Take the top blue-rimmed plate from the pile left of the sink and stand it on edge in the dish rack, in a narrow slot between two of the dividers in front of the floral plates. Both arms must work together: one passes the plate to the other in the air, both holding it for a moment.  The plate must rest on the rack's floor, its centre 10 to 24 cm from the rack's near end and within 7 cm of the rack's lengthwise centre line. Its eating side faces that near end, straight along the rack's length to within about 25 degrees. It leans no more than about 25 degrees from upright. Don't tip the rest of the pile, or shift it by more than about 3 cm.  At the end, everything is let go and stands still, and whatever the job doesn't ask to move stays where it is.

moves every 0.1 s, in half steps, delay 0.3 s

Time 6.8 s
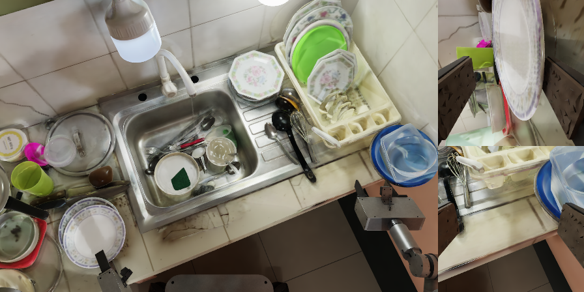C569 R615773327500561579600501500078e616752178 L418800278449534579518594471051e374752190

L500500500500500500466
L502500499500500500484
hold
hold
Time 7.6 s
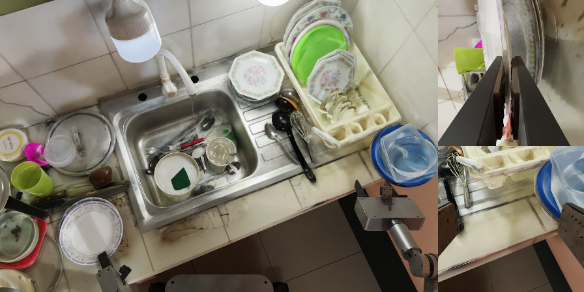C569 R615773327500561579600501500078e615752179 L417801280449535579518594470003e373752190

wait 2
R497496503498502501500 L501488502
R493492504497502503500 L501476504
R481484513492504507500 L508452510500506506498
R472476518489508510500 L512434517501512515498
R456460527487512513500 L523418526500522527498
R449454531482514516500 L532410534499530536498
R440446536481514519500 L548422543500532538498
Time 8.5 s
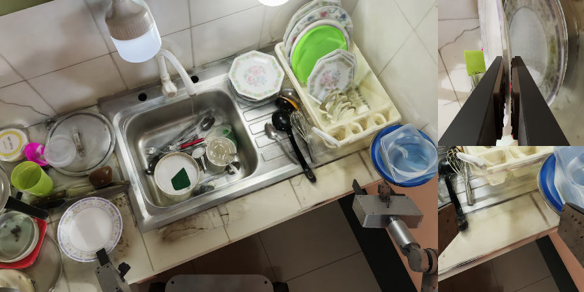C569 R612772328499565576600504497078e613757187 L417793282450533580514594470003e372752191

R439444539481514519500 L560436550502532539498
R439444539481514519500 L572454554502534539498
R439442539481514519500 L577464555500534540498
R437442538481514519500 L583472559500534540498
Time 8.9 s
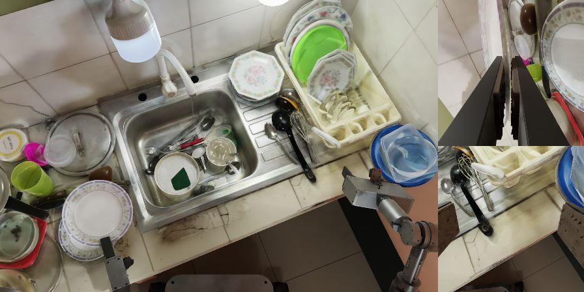C569 R602763334499575566598515485078e604770218 L425777289461521589481593470003e368753196

R438444537478514518500 L588476562500532540498
R438444537478514518500 L589478561500534540498
R438444537481514519500 L589478561500534538498
R439450533479514519500 L590476563500534538498
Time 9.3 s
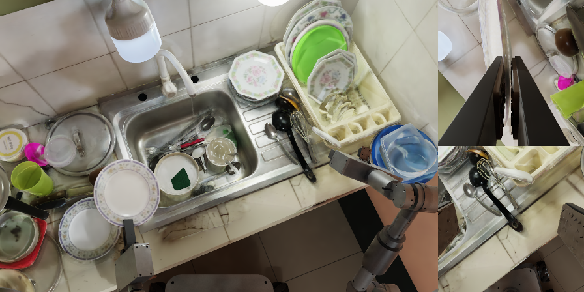C569 R591754340495583555593524473078e595770252 L439770299477513596451584477003e369757205

R440454530478514518500 L590476563502532537498
R440458528478514518500 L589476561502534539498
R440464524479516519500 L589476561500534540498
R430468523479516519495 L589476561500534538498
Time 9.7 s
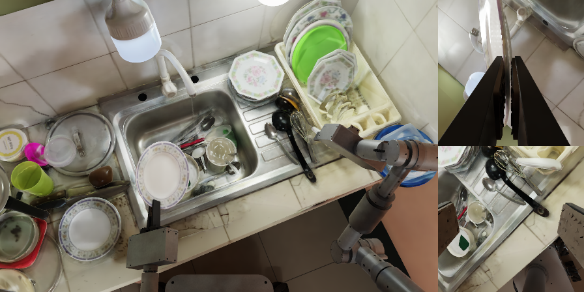C569 R577743347487591540584531457078e583757278 L461766314501510599421561495003e371762219

R420470524478514518495 L591476561500534538498
R416478521478514518493 L591476561500532538498
R415486517477514520494 L592476563500532538498
R416494513479512519492e472470511 L591474561500534538498
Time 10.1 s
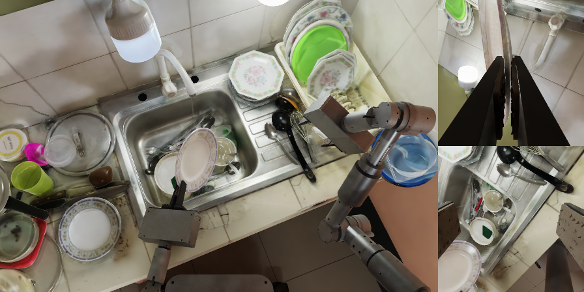C569 R564736353478594527573534441075e573745289 L479762326523514596407534517003e375765234

R421498509480512517494e484478509 L591474559499534536498
R437500508483510514495 L578476552500528532498
R449498506487508511500 L567478543500524525498
R465498503492506507500 L545484529499516517498
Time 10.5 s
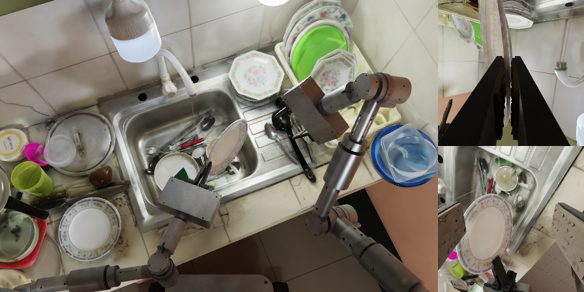C569 R548734356468593516563533429067e565737292 L496759337538523590407509537003e381766251

R478498503495504504500e521504512 L529486518501510510498
R490500501e525508513 L513494508501504504498
L505496503
hold
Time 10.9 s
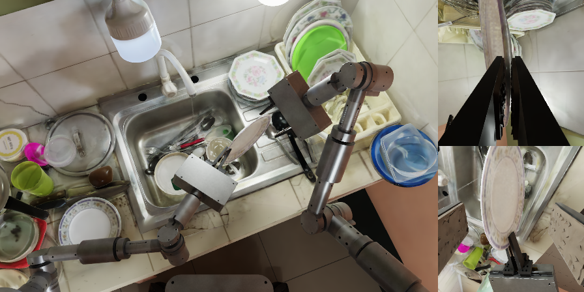C569 R536734357461592508555530422063e562733293 L509755347547532582416490553003e388761271

hold
hold
R494506506500498500491
R487512513500496500491
R477522520497496499483
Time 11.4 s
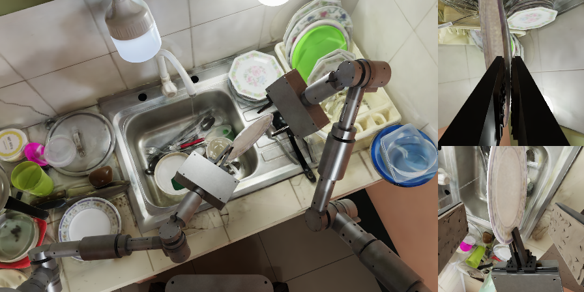C569 R536733358461592508555530422063e564734294 L510755348548533582416489554003e389760273

R470528523497494499485e520504510
R474530517500496500484e525512506
R485530511500500500488
R489528504500502500488
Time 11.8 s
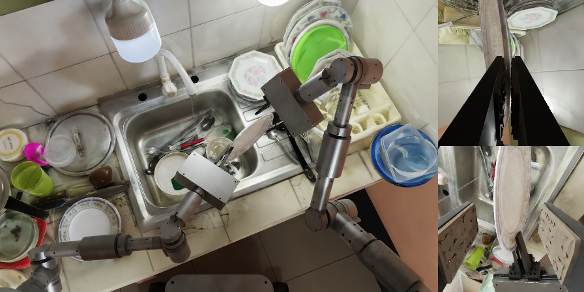C569 R532737360461592506557529423045e564734294 L510755348548533582416489554003e389760273

R490524501500500500491
R494514500500500500472e513508502
R498504501500500500474e515504506
R502502499499500498492
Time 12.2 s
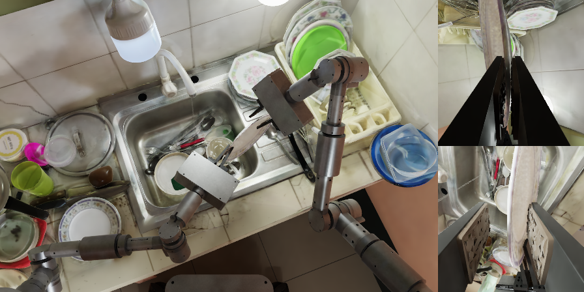C569 R528742363461592506557530424027e567736294 L510755348548533582416489554003e389760273

hold
hold
hold
hold
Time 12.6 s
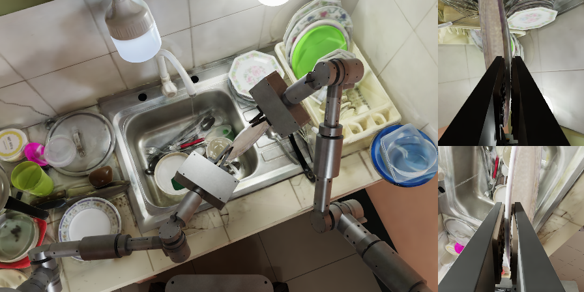C569 R527744362461592506558530424003e568737294 L510755348548533582416489553003e389760273

hold
hold
hold
L500500500500500500528
L500502500500500500528
L500502500500500500514
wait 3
R509498508 L495498491500500500506
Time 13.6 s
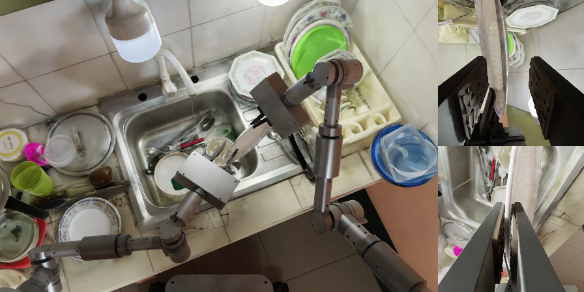C569 R528745362462592505558528423003e569738294 L511754348548532582416489554031e389761273

R520498515503502497498 L489494480500500500506
R543496530507506489498 L477486463500500500520
R562494543510508484498 L469480449500500500518
R587490560511510482498e559490540 L466480446500500500522
R601490570514510479498e569486543 L467480445499500503517
R610490573515512476498 L474486458499500503512
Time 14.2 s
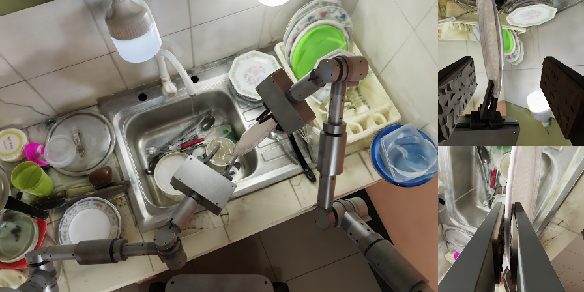C569 R534745366467594509557527423003e572737297 L508751342548531582416490553052e387761271

R608490572513514475498 L485490473500500500507
R608488574513514475498 L492496488
R608488574515512476498 L497500497
R607492570515512476498
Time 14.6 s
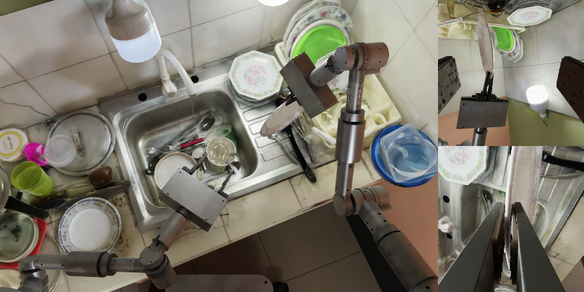C569 R555743381483597520555526421003e584734304 L502746332549532582416490554076e383762267

R604494567515512476498e557488519
R608508566513512477498e559496512
R613520564513512477498
R596526549512510479498
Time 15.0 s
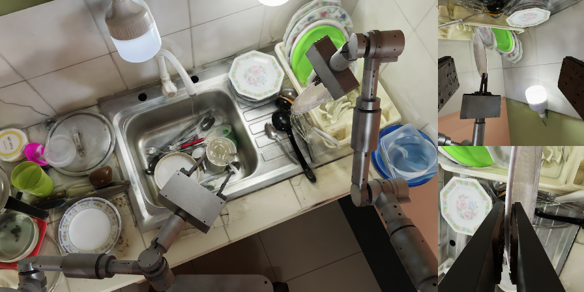C569 R577741396502595531552525419003e594731309 L501747332548532582416490553078e383762267

R579528537511510482498
R552524523506506487498
R534514514504504492498
R515506508
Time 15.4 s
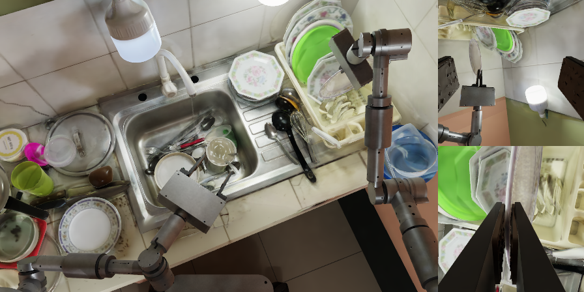C569 R597745407520590539550525417003e604732309 L501747332548532582416490553078e383762267

R505502503
hold
hold
R501512497
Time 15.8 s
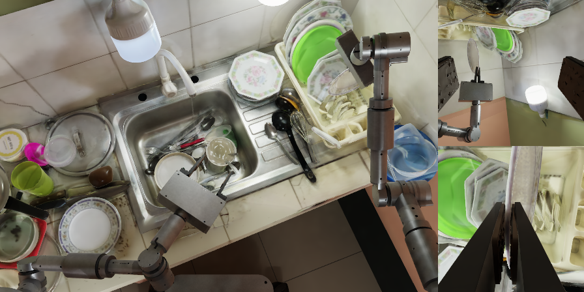C569 R603748410525588541549525416003e606734309 L501747332548532582416490553078e383762266

R503522497
R506538494497498499498
R508550491
R508546491
R506538492
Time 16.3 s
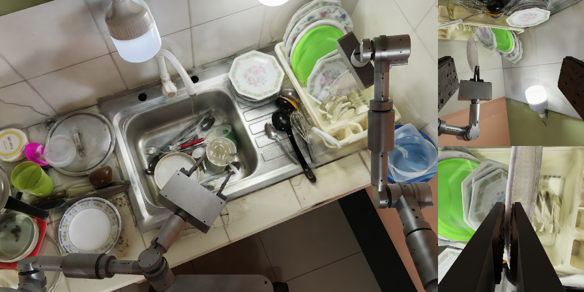C569 R605750410525588541549525416003e607735307 L501747332548532582416490553078e383762266

R504534492
R505534490
R505534490
R504534492
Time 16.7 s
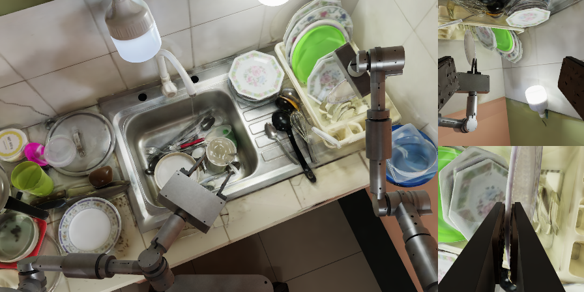C569 R605759408525588540550524417003e608740304 L501747332548532582416490553078e383762266

R504534492
R505534490
R504530492
R503526495
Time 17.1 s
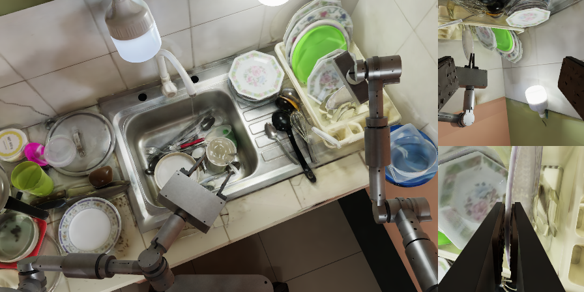C569 R606765407525588540550524417003e609744300 L501747332548532582416490553078e383762266

R503522495
R503518495
R501514496
R501514496
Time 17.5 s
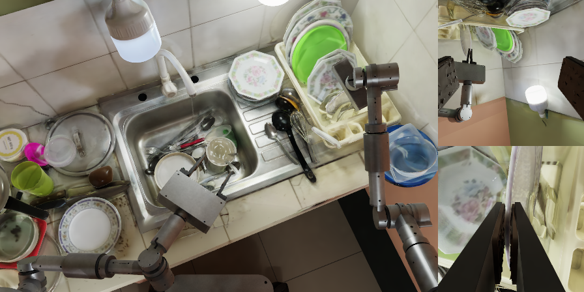C569 R607771405525588540549524416003e610747297 L501747332548532582416490553078e383762266

R501508497
hold
hold
hold
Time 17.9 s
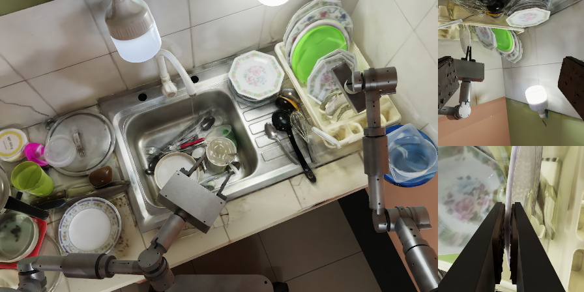C569 R608774404525588540550524417003e610748295 L501747332548532582416490553078e383762266

R499500503500500500514
R497500505500500500511
R498500507500500500518
R496500508500500500513
R496500508500500500519
R496500508500500500514
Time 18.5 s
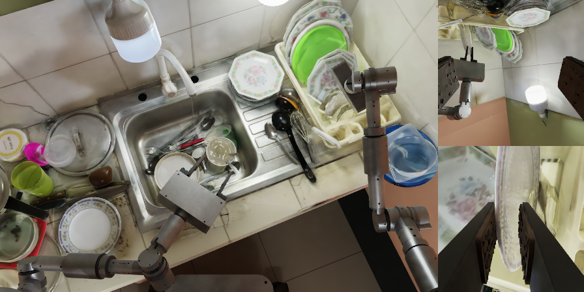C569 R607774405525588541550525417019e610748296 L501747332548532582416490553078e383762266

R496500508500500500519
R498500507500500500515
R498500507500500500517
R498500507500500500513
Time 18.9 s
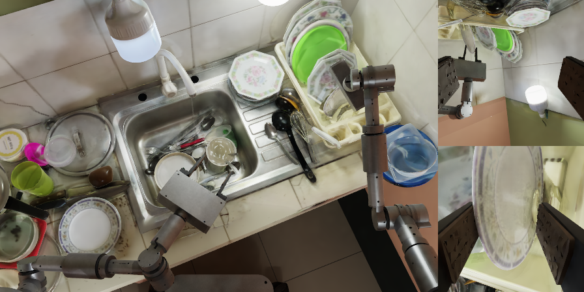C569 R607774407525588541550525417048e609747297 L501747332548532582416490553078e383762266

R492484501500500500508
R486470496
R482454489500500500506
R477442482
